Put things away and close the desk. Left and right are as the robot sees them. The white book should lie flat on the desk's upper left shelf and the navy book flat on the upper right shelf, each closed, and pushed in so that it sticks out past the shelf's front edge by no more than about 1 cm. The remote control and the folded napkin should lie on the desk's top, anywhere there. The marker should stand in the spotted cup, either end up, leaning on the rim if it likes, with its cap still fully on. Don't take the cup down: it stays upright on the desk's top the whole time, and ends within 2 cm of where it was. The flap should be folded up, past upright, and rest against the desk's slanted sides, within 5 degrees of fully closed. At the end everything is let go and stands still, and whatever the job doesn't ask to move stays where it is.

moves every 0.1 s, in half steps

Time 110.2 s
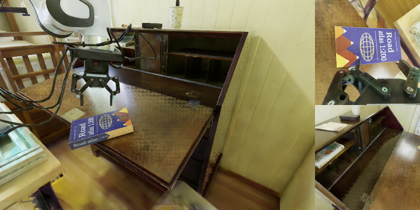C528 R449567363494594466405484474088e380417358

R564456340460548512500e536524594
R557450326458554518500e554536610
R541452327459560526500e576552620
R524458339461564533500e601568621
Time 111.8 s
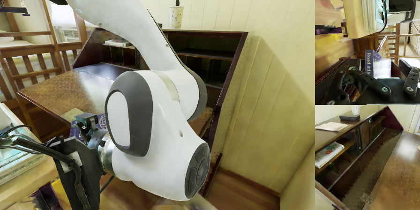C528 R447575333427533559478406525088e436472353

R518556506560536514500e524650392
R514546501551528509500e511630407
R510538497539520508500e503608428
R503532492524510508500e500582454
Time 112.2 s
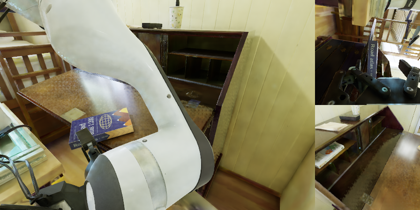C528 R449578335440511579481402500088e439487339

R498528493509502507500e500558477
R495526494501496508500
R494522495495494509500
R491522495494494508500
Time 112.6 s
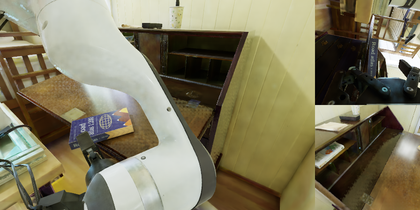C528 R451579335441508581480402495088e439491336

R488524493493494509500
R485522493493494509500
R486518495493496509500
R491510495494496508500
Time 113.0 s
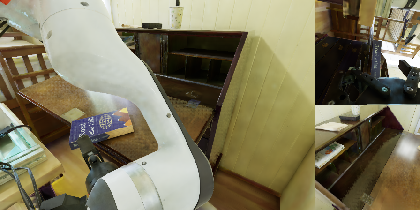C528 R450581335440507580482402495088e439493336

R496502495496496505500
R498496496
R500492497
R498494499
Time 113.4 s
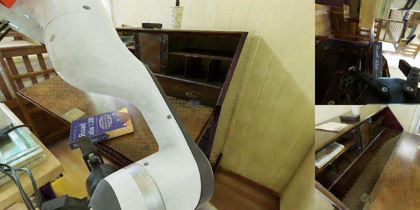C528 R449582334439507579485401497088e439494336

R499494502
R499496502
hold
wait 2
R485500519500502500478
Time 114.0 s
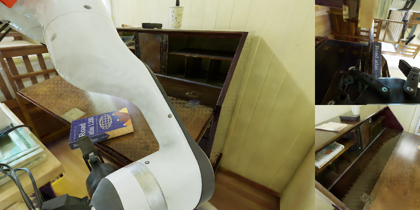C528 R449582334438507578485401497087e439494337

R473502535500502500478
R464502546500502500481
R467504545500502497491
R470504542498502493500
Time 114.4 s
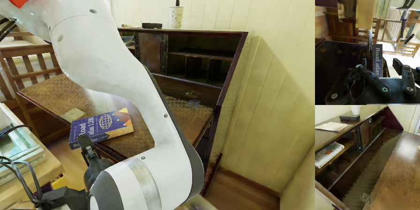C528 R445582339438504578489401497066e439493341

R475502536499502492500
R478502528497504490500
R482500524499504492500
R481502521500504490500
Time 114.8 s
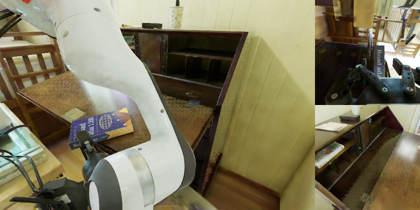C528 R442582343438504578489401497066e440491345

R482502519500504490500
R484504521500504490500
R485504519497504490500
R491504515497502490500
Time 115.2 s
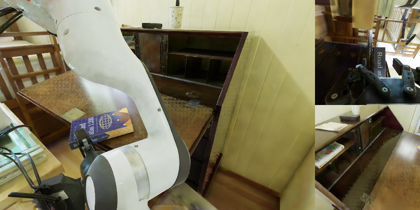C528 R441582345438504578489401497066e440490346

R494504511499502492500
R497504508500504490500
R498504506500504490500
R498504506500504490500
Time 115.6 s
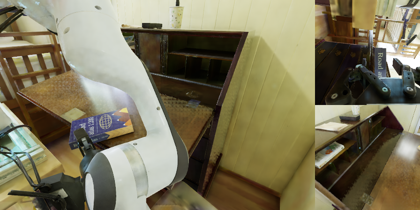C528 R440582345438505578487401497066e440488347

R499502504499504492500
R501500506
R502500507
R504502505
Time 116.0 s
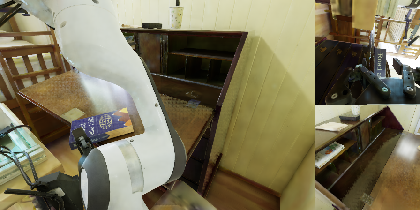C528 R439582346439508579485401497066e440486348

R503502502
R502504501
hold
hold
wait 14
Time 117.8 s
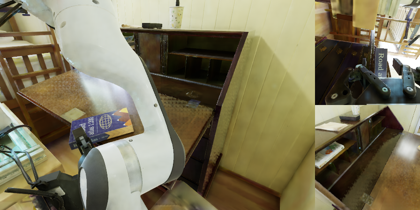C528 R440583346439508579484401498066e440486348

hold
hold
hold
hold
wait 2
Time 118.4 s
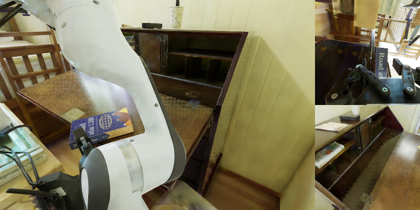C528 R440583346439508579484401498066e440486348

R501498498502500501460
R501498498502500501460
R500498500502500501460
R500496500502500501460
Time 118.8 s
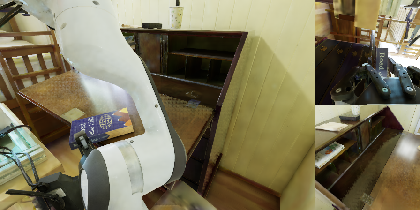C528 R440583346439508579484401498043e440487348

R500496503502500501460
R500496503502500501467
R500502500497498500470
R500504500497498500471
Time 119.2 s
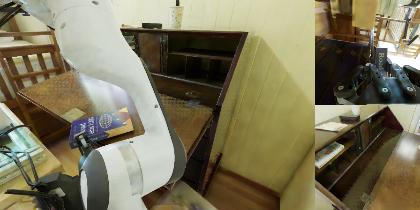C528 R440582346440507579485401497029e440487347

R500504500497498500471
hold
hold
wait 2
R509462512
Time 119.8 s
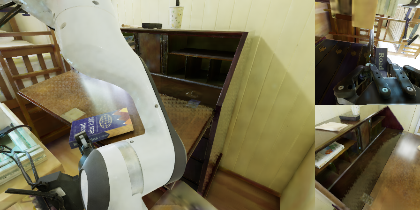C528 R440582346439507579485401497029e440487347

R519422525
R529384541
R537354554500500497472
R523370548503504500472
